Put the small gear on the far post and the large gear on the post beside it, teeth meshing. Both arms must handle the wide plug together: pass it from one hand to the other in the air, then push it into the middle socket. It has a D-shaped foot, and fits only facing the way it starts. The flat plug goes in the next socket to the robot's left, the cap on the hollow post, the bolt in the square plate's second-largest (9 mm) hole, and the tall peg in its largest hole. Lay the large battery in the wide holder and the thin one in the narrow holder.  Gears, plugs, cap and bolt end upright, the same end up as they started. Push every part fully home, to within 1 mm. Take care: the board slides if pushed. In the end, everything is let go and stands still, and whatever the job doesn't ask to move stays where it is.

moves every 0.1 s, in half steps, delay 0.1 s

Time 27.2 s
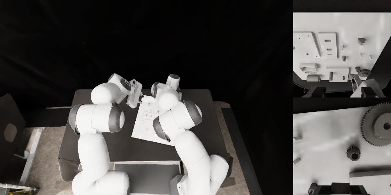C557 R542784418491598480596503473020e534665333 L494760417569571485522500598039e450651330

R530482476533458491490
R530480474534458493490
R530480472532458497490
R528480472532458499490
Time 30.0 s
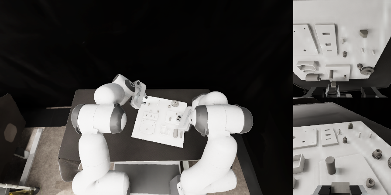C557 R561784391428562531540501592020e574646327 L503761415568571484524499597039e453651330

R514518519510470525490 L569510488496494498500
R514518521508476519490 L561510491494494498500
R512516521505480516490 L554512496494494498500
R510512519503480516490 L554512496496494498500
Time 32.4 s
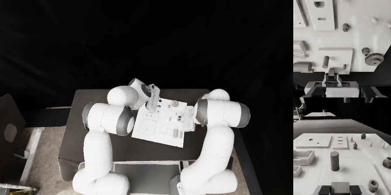C557 R563788393413546516519501598020e580656338 L527764410569571484522501598039e461654331

hold
hold
hold
hold
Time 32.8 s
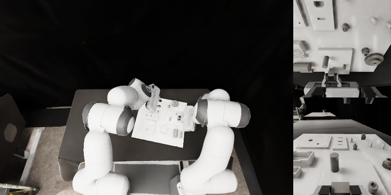C557 R563787393413546516519500598020e580656338 L527764411569571484522501598039e461654331

hold
hold
hold
hold
hold
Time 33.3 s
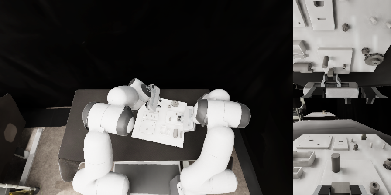C557 R563787392413546516519501598020e580656338 L527764411569571484522501598039e461654331

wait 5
R500502502
R500506500502500496490
R500508500
R500510500
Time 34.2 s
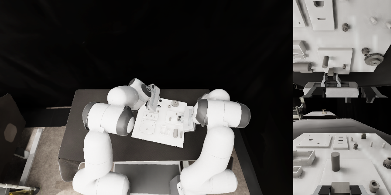C557 R563788392413547516519500598020e580656338 L527764411569571484522501598039e461654331

R500510500
R500510500
R500512500
R500512500
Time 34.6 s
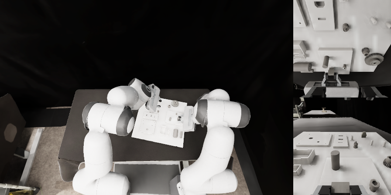C557 R563788392414548516519500598020e580656338 L527764410569571484522501598039e461654331

R500514500
R500514500
R500514502502500502519
R500512502502500502519
R500512502502500502519
R500512502
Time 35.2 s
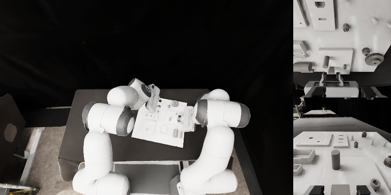C557 R563789392414548516519501598037e580656338 L527764410569571484522501598039e461654331

R500510504
R500506506
R500502506
R500500506499500492500
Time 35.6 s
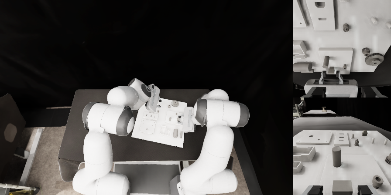C557 R563790392414548516519500598039e580657339 L527764410569571484522501598039e461654331

R502502504497500482500
R504504502493500468500
R502502500491500461500
R500494498489502461500
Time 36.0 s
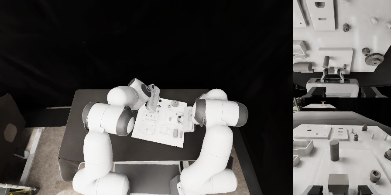C557 R564793393418555516518499598039e578657339 L527764410569571484522501598039e461654331

R500492494489502465500
R499494490490502475500
R503494486491502483500
R505494486493502489500
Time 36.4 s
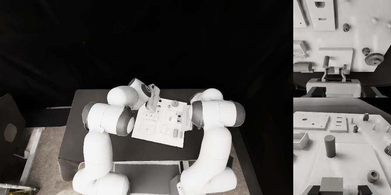C557 R563793394427567514518498598039e574654337 L527764410569571484522501598039e461654331

R507494485493502493500
R507494485494502494500
R507494485494502494500
R507494485494502494500
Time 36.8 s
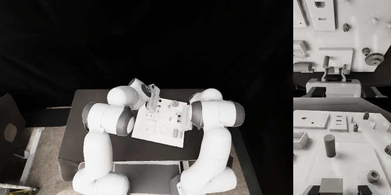C557 R563793394428568514518498598039e573654336 L527764410569571484522501598039e461654331

R505494486496502494500
R505494486
R503494490
R502494496
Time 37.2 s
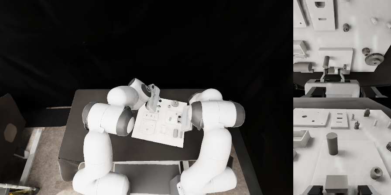C557 R564793392430570514519500598039e573653335 L527764410569571484522501598039e461654331

R500492502
R498494504
R498494504
R498498502
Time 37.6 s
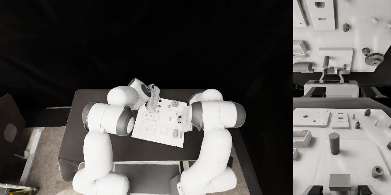C557 R564792392430570514519500598039e573653335 L527764410569571484522501598039e461654331

hold
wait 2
R498502500500500502488
R496502500500500502488
R496502500498500502473
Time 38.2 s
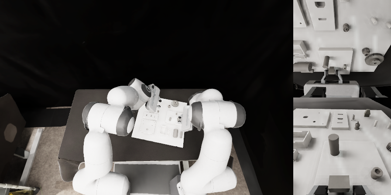C557 R564792392430570514519500598025e573652334 L527764410569571484522501598039e461654331

R498502500500500502478
R498502500500500502481
R498502500500500500481
R498502500500500500481
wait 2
R494482502
R489460507
R468446521
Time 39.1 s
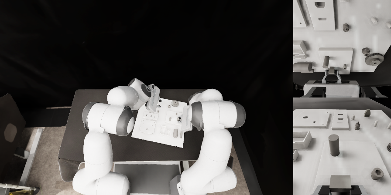C557 R564792392430570513519500598020e572652334 L527764410569571484522501598039e461654331

R448436532
R435436537
R427448542
R429460546
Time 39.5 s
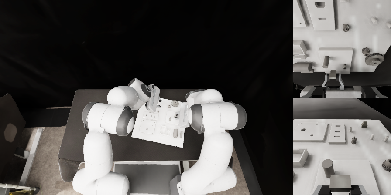C557 R557784396429569513519501598020e570649330 L527764410569571484522501598039e461654331

R437472545
R447480544
R467490533
R474492530
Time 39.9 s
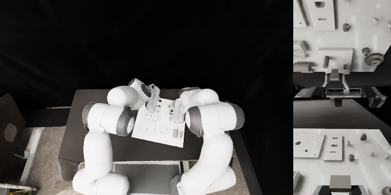C557 R547779401429569512518501598020e567647328 L527764410569571484522501598039e461654331

R478494528
R478494528
R478496528
R480498526
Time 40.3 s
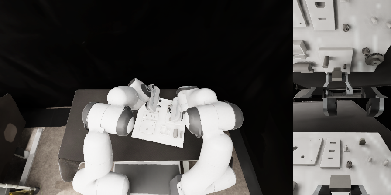C557 R543778404429569512518501598020e566647328 L527764410569571484522501598039e461654331

R482498526
R482500524
R482500524
R486502521
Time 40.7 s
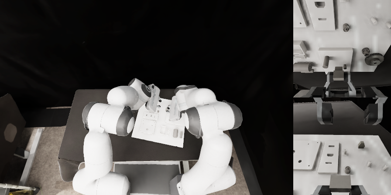C557 R541776405429569512518501598020e565647328 L527764410569571484522501598039e461654331

R491504519
R495506516
R499508516
R499508514
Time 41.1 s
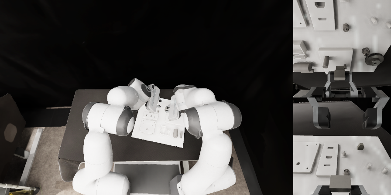C557 R539776406430570512518501598020e565648328 L527764410569571484522501598039e461654331

R499506510
R500504506
R500502504
hold
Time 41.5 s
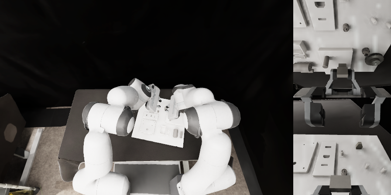C557 R539777408431571513519500598020e564648329 L527764410569571484522501598039e461654331

hold
hold
hold
hold
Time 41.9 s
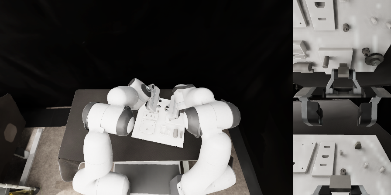C557 R539777408430571514520501598020e565648329 L527764410569571484522501598039e461654331

hold
L510512497
L520526496
L532538493500502498500
L538544493
L538542495
L532532499
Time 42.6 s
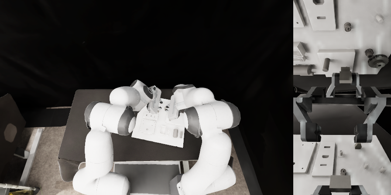C557 R539777408430570514520501598020e565648329 L530769409567572483523501597039e463656332

L528524502
L524516502
L522514502
L520510502
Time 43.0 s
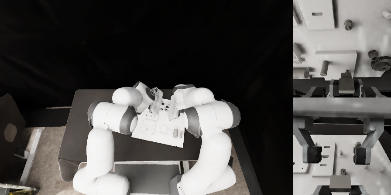C557 R539777408430570514520501598020e565648329 L533773408567572483524501597039e464658334

L520510502
L520510500
L522512500
L520510500
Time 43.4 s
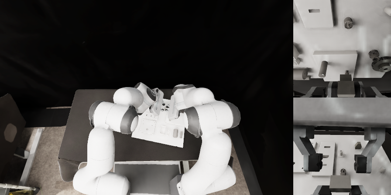C557 R539777408430570514519500598020e565648329 L535774408567572483524501597039e465659335

L516508501
L512504503
L510500503
L510500503
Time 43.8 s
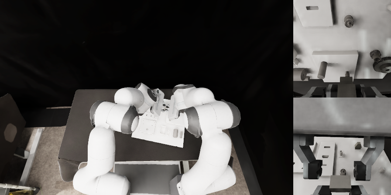C557 R539777408430570514519500598020e565648329 L536775408567572483524501597039e465660336

L510500503
L508500501
L504500502
hold
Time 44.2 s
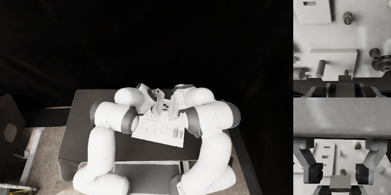C557 R539777408430570514519500598020e565648329 L537775408569571483523501597039e466660336

hold
hold
hold
L498500498500500500481
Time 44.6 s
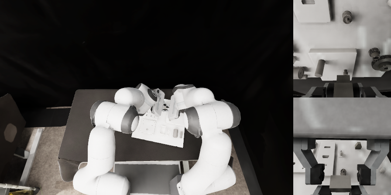C557 R539777408430570514519500598020e565648329 L537775408569571484523500597039e466660336

L500500498500500500481
L500500498500500500492
hold
hold
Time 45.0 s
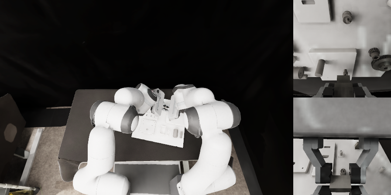C557 R539777408430570514520500598020e565648329 L537775408569570484523500597020e465660336

hold
hold
hold
hold
hold
hold
L500500498500500500481
L500500498500500500481
L498500498500500500481
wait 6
R500500500498498500526
R500500500498498500526
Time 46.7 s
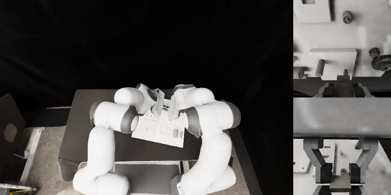C557 R539777408430570514519500598020e565648329 L537775408569570484523500597020e465660336

R500500500500498500526
R506502504500500498506
R508502503
R508502503
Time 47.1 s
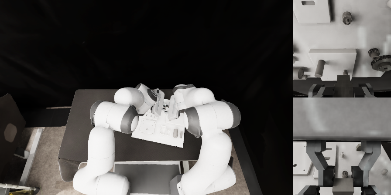C557 R538777407429569513519501598046e565648329 L537775408569570484522500597020e465660336

R506502504
R522486500
R536470497
R553448488498506498500
R563434479494510498500
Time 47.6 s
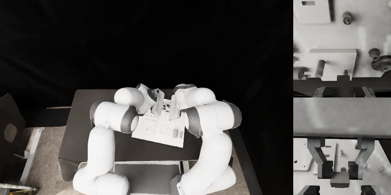C557 R542775408430571513518500598046e566647328 L537775408569570484522500597020e465660336

R558430471492512499500
R561438457488522497500 L488504497
R564450447484528495500 L473512494
R560464445484530495500 L467514493
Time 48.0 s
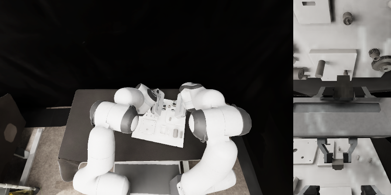C557 R551767406433572515524502597046e569642320 L536776408569570484522500597020e465660336

R566470443483534491500 L447524488
R570472442481536491500 L431530485
R564474447483534491500 L428532484
R564474447483532491500 L424532484
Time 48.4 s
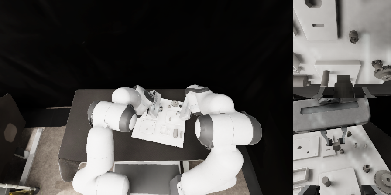C557 R562763399438576519538508592046e572638311 L529780407569571484522500598020e462660337

R560474451485532491500 L432530483
R555478455485530491500 L441526485
R547480460487526493500 L451522486
R530486472492518497500 L469512490
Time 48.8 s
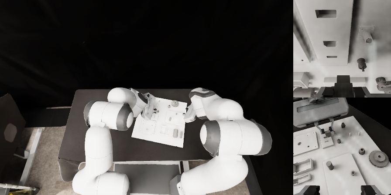C557 R571760392444580522550512586046e575635304 L518785405569571485522500598020e459660338

R524488476494516496500 L477512492
R520490480494516496500 L481512493
R520492480492514497500 L483512493
R521492482494514496500 L482514495
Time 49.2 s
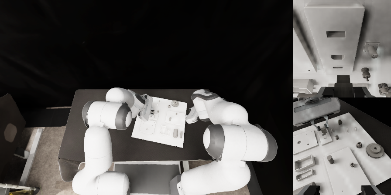C557 R575758389447582523556513582046e576634299 L515787404568571485522500598020e457660338

R521492484494512496500 L484514497
R519492484494512496500 L484514497
R519494484494512496500 L484516497
R515494487496512496500 L488516499
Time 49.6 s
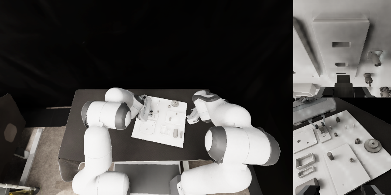C557 R577758388449583522559515580046e577633297 L512788403568571485522500598020e457661338

R511496491498510498500 L492512499
R507496493498508498500 L496508500
R506498496498506498500 L498506502
R504498496498506498500 L500504502
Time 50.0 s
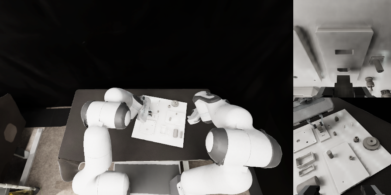C557 R578757387450583523561515578046e577633295 L511789402568571485522500598020e456661339

R504500496498506498500 L500504502
R504500496 L500504502
R502498498 L500504504
L502504506
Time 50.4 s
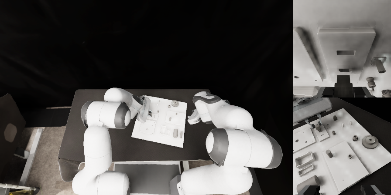C557 R579757386451584524562515577046e577633295 L510790402569571484522500597020e456661339

L502502506
L502502506
L502500504
hold
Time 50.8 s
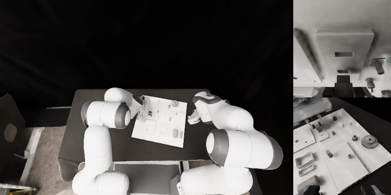C557 R579757386451584524563515576046e577633294 L510790403569570484523500597020e456662339

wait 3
L500504498
L500508498500498502490
L500510498
L500508498
L500508500
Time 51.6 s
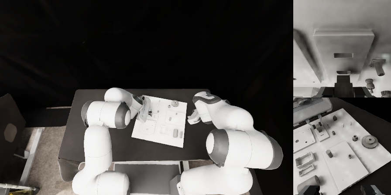C557 R579757386451584524563515576046e577633294 L511790403570570484522501598020e456662340

L500506500
L500504502
L500504502
L500504502
L498504502
L498506502
L498506502
